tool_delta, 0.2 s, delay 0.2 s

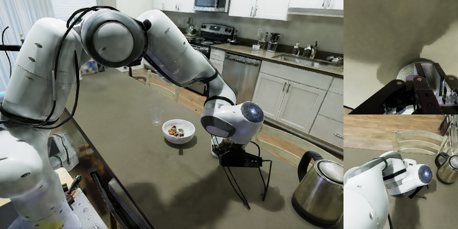R 240 569 662, 1 89 47, -100 0 3, 16. Camera 617, 1 49 87, 100 -3 0

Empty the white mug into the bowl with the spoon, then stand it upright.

R486502476500503498484
